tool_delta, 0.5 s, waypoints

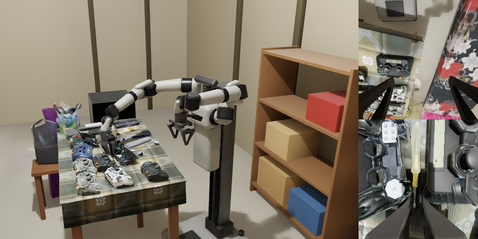R -370 802 1632, 26 90 -35, -87 7 -49, 15. L 7 605 1396, 0 100 0, 55 0 -83, 89. Base. Camera 816, 0 34 94, 100 0 0

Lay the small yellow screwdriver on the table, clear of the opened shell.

R501501501500500500485 L500500500500500500499
